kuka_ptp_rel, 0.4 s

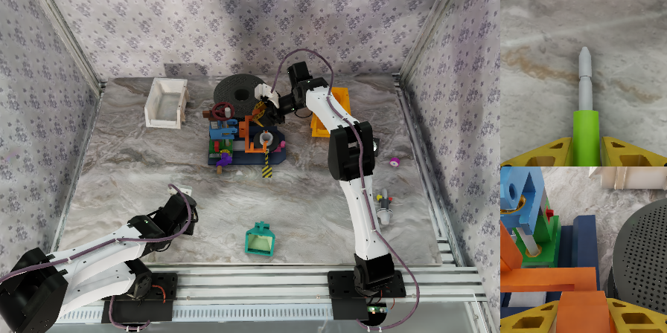R joints 16 147 131 -49 -58 -61, 504 -18 103, -1 87 -49, 100 0 -2, 20. L joints -43 57 16 -17 -20 -26, 203 201 28, 59 -6 -81, -16 -99 -4, 13. Camera -161 -6 947, 49 1 -87, -1 -100 -1

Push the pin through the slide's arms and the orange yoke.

R: PTP_REL {A1 0.12, A2 -0.18, A3 -0.36, A4 0.36, A5 0.05, A6 0.21}
R: GRIP(5.8)
L: PTP_REL {A1 1.00, A2 2.74, A3 1.13, A4 1.21, A5 2.88, A6 -3.07}
L: GRIP(0.2)
